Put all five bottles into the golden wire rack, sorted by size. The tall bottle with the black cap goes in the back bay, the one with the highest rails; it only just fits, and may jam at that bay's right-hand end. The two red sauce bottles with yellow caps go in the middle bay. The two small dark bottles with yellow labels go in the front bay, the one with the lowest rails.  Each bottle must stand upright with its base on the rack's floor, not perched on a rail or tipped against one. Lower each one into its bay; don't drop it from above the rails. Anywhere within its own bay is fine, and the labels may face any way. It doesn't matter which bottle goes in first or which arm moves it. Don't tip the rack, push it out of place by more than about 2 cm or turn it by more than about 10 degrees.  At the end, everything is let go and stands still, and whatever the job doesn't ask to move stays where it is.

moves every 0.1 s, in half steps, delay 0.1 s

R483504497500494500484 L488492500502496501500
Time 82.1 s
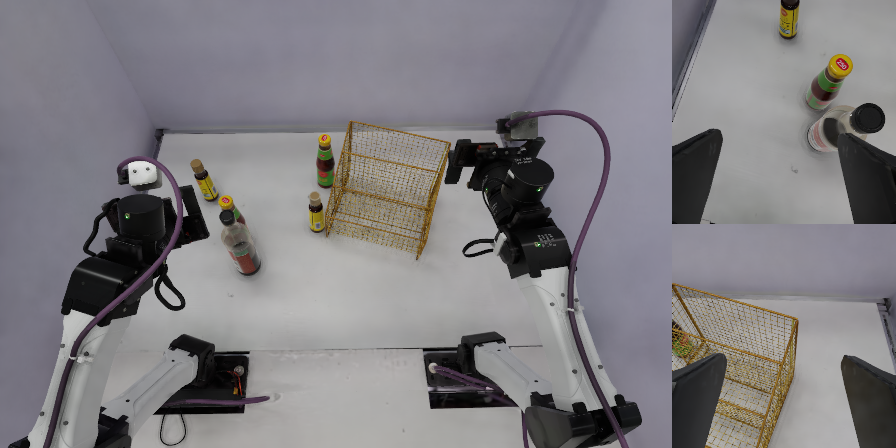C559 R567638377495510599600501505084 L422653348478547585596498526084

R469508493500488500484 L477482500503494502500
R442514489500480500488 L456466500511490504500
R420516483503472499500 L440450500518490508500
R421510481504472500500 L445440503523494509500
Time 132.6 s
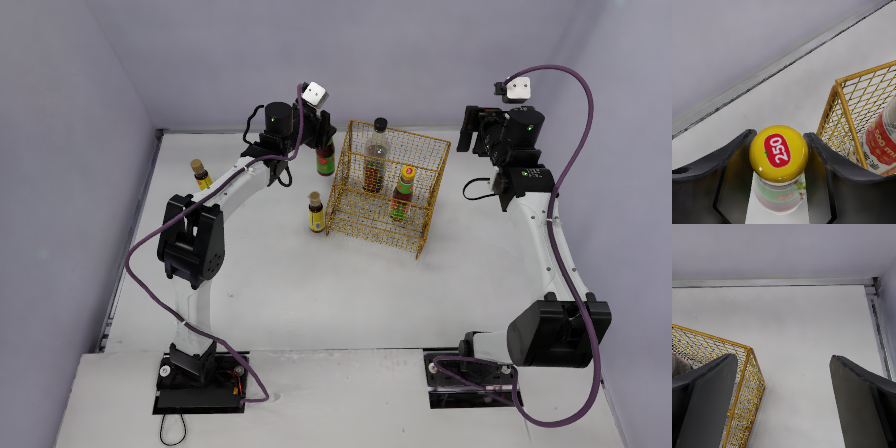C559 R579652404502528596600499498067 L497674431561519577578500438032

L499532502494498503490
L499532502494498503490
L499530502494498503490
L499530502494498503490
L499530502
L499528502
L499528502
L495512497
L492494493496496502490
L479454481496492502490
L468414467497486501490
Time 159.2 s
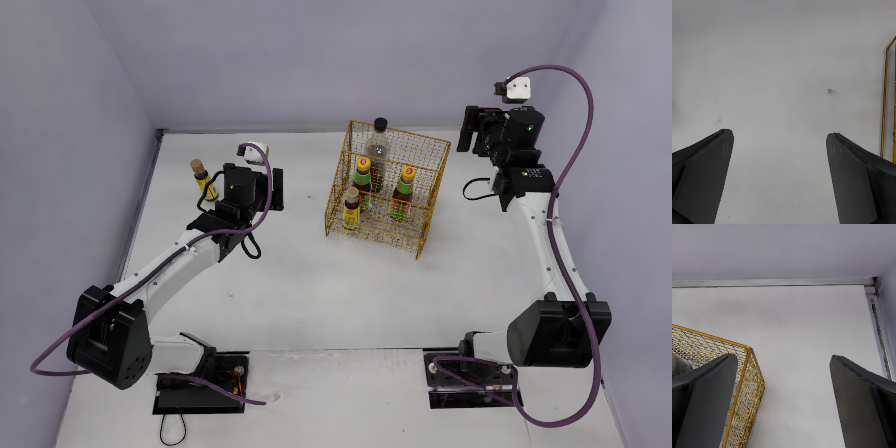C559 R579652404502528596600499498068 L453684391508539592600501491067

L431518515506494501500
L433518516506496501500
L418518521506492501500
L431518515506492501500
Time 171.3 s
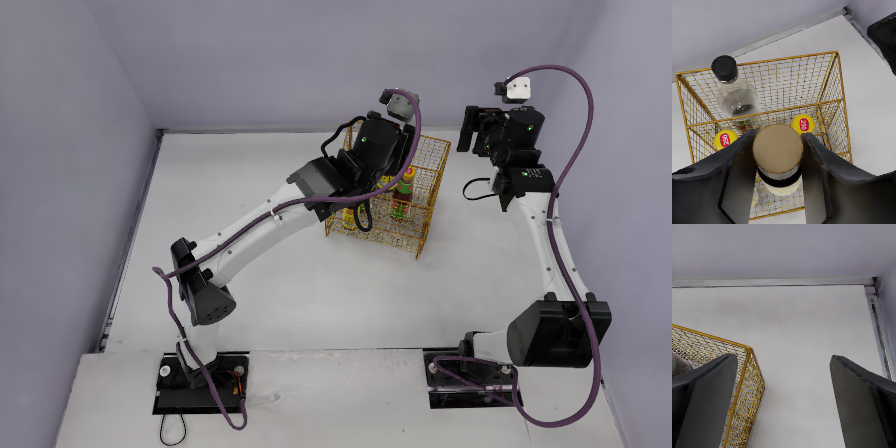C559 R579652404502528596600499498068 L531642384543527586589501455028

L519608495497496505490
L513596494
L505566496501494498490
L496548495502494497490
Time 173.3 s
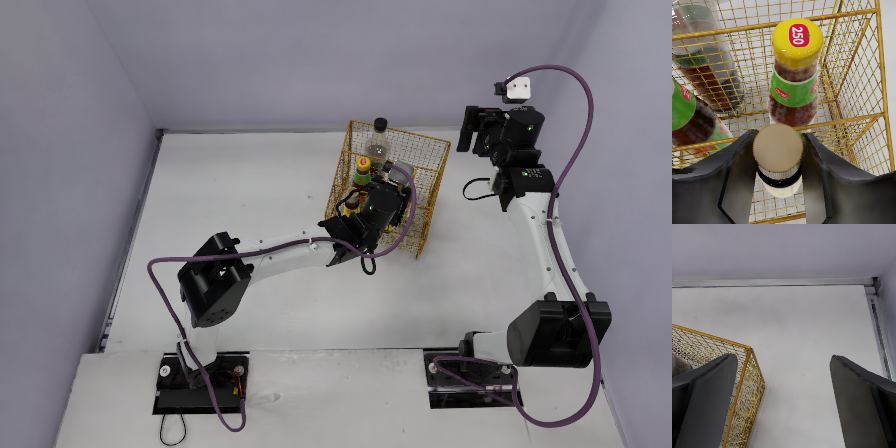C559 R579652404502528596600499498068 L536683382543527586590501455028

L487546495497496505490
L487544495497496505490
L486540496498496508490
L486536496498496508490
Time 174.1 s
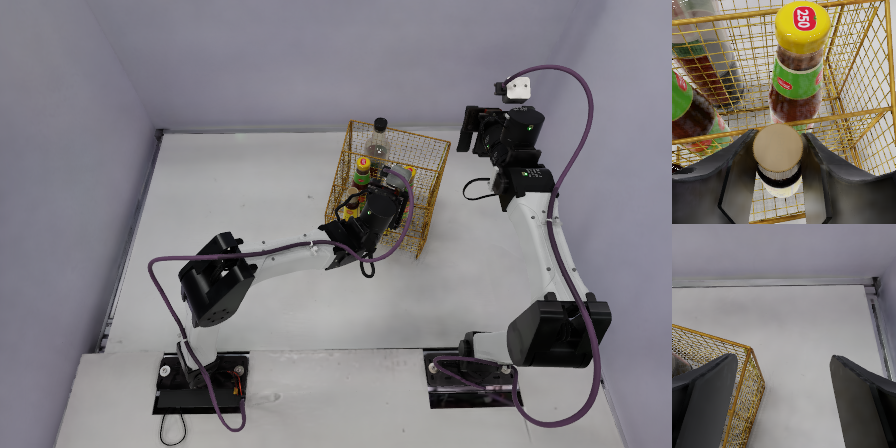C559 R579652404502528596600499498068 L534688382541527587590501457028

L495512497
L499504495
L500502496
L500502496
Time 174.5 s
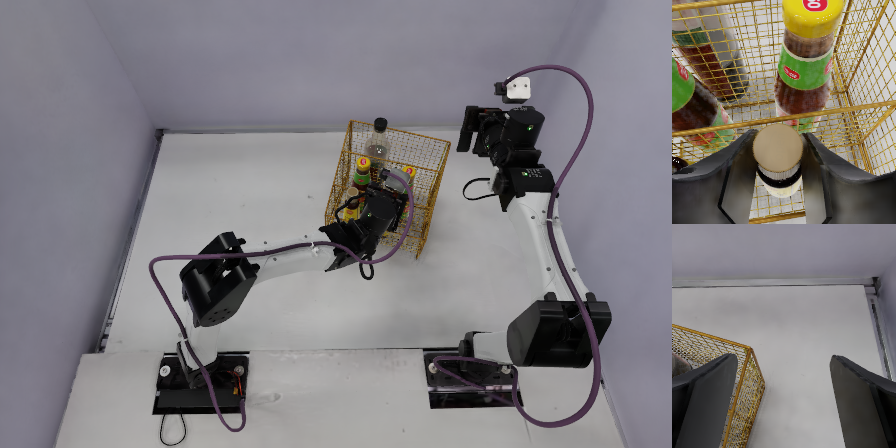C559 R579652404502528596600499498068 L534689382540528587591502458028

hold
hold
hold
hold
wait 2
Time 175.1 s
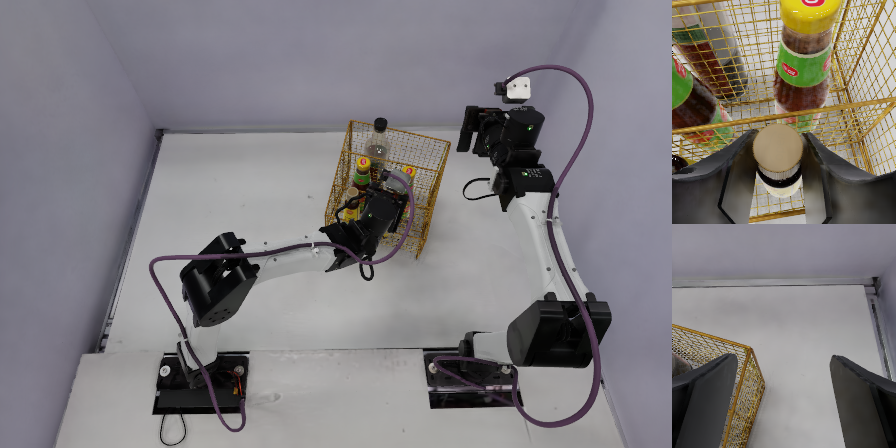C559 R579652404502528596600499498068 L534690382540529587590503458028

hold
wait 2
L500496500
L500496500501500498517
L500496500501500498517
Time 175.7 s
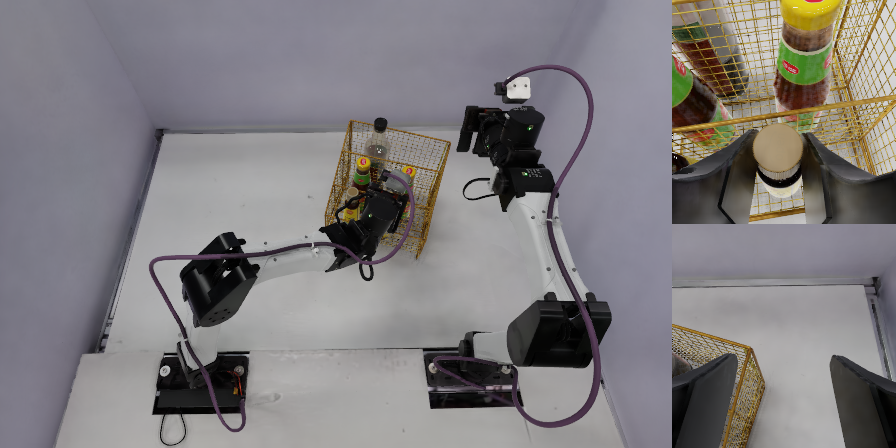C559 R579652404502528596600499498068 L534690382540529587590503457028

L500496500501500498516
hold
hold
hold
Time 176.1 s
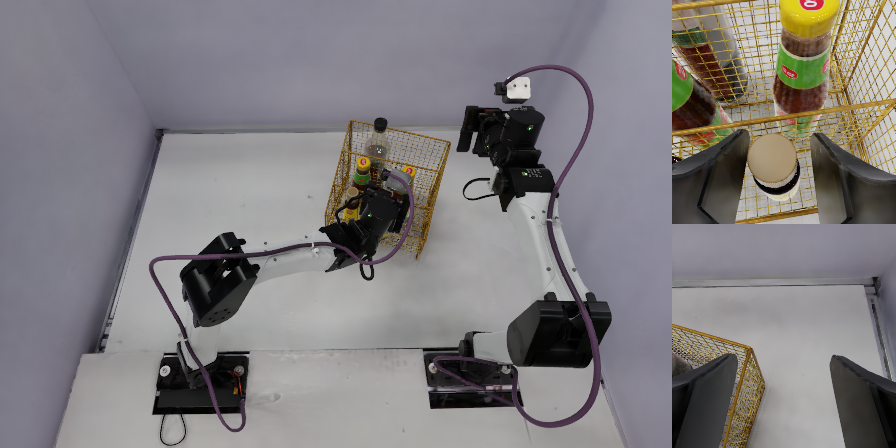C559 R579652404502528596600499498068 L534689382540528587590502457044

hold
L493494489497502501516
L489484480497502501516
L478460455497504501520
L468440435497504501510
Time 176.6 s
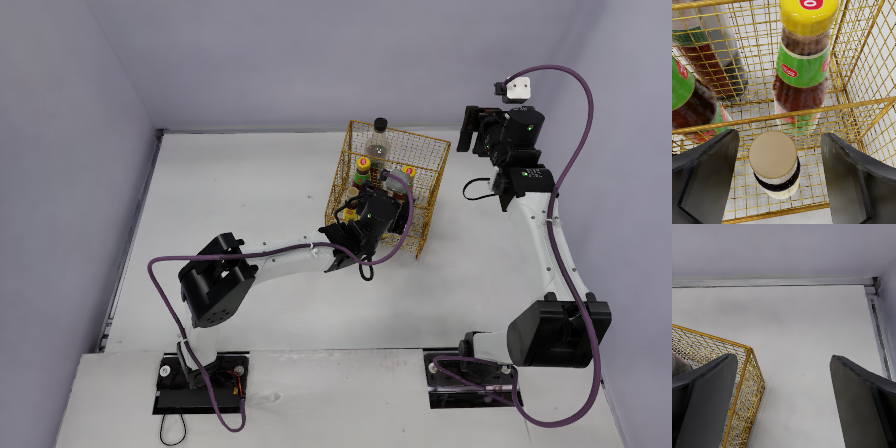C559 R579652404502528596600499498068 L533688381541528587590503457060

L458422417499502502507
L450416411499496502500
L446426415497492505500
L443442420493490508500
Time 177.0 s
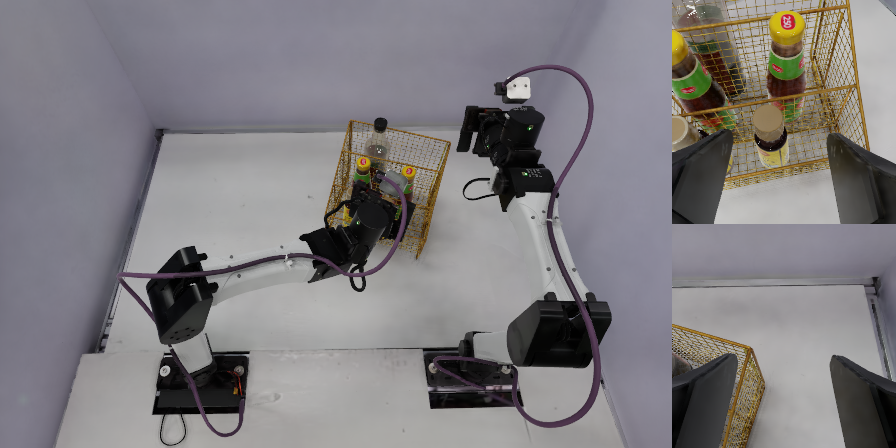C559 R579652404502528596600499498068 L529669366545523586589500454068

L449468440491490511500
L455482458491492511500
L470494480492492509500
L481498493494494506500
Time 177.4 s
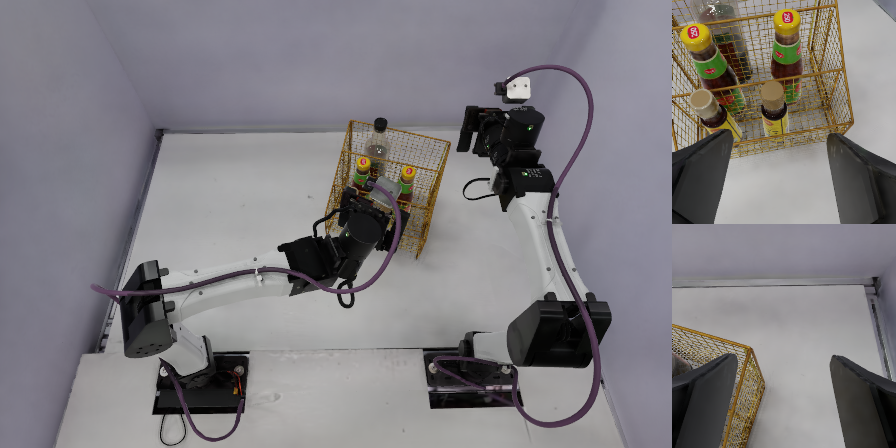C559 R579652404502528596600499498068 L524664357543527586589503455068

L491498499496494502500
L495494501
L496492502
L497490501
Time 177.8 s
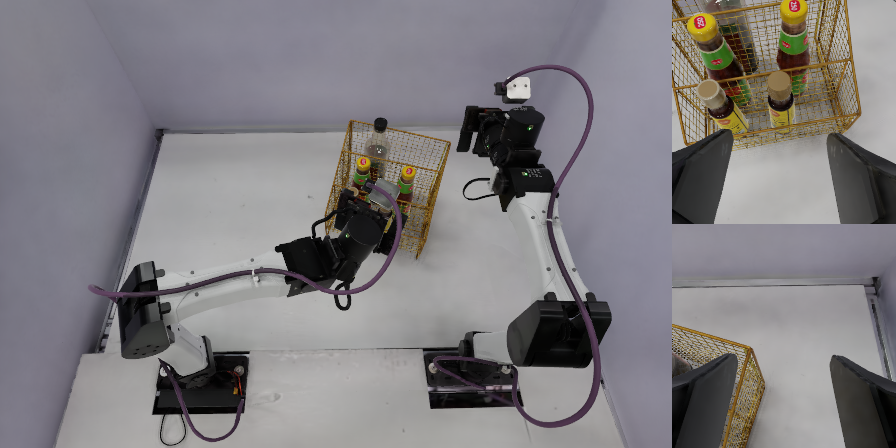C559 R579652404502528596600499498068 L522665357542528586589504455068

L499490502
L499494502
hold
L500504500
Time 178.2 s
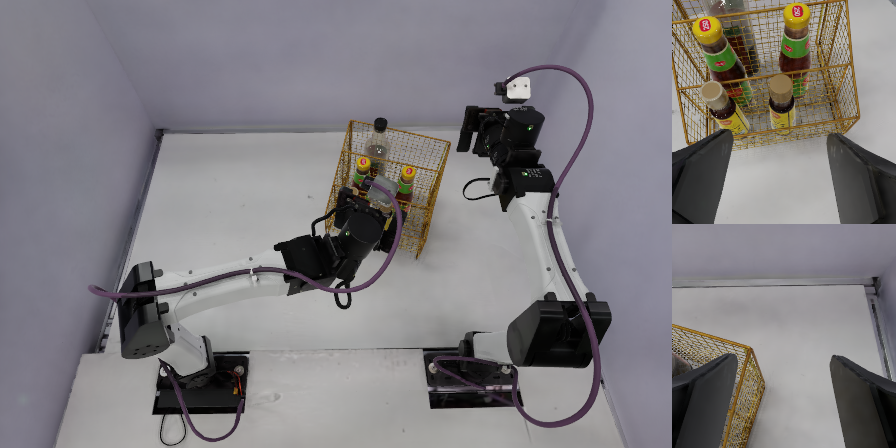C559 R579652404502528596600499498068 L522663357541528587590503457068

L502504501
hold
hold
hold
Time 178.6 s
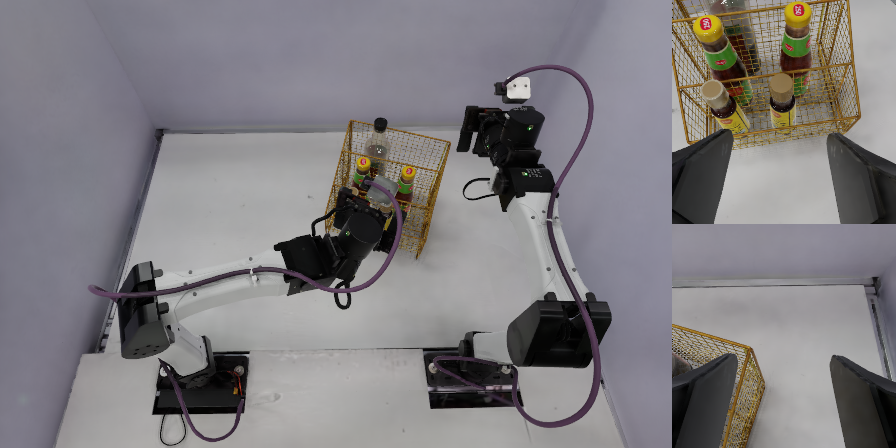C559 R579652404502528596600499498068 L522663357540528587590503457068

hold
hold
hold
hold
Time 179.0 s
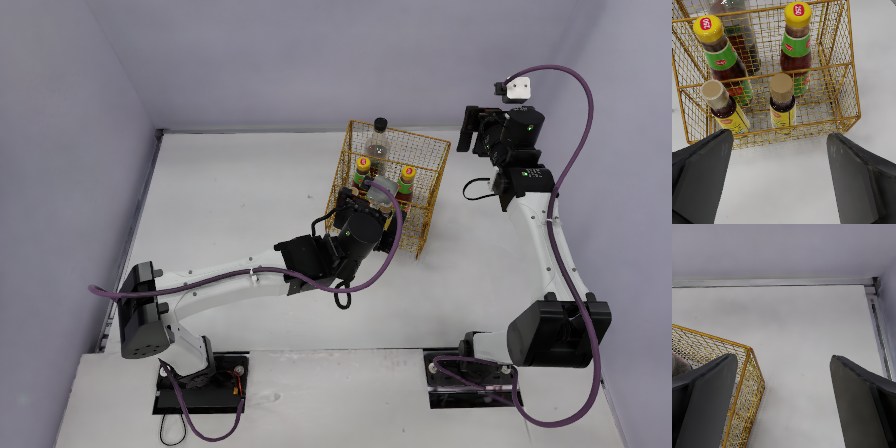C559 R579652404502528596600499498068 L522663357540528587590503457068

hold
hold
hold
hold
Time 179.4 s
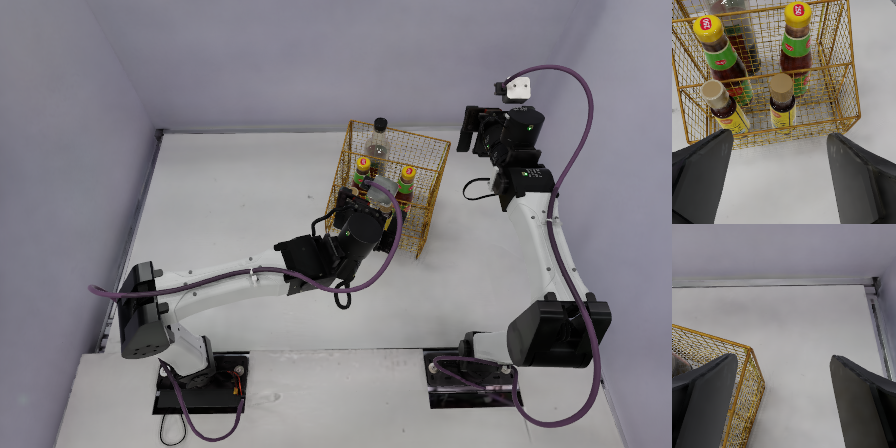C559 R579652404502528596600499498068 L522663357540528587590503457068

hold
hold
hold
hold
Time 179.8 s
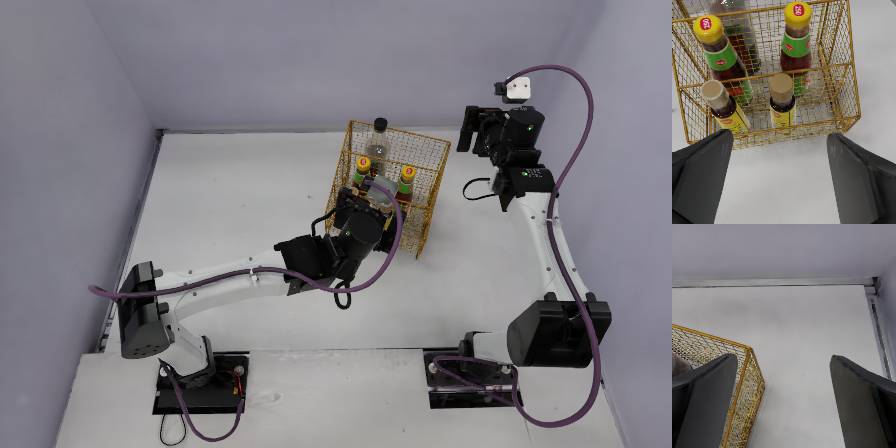C559 R579652404502528596600499498068 L522663357540528587590503457068

done
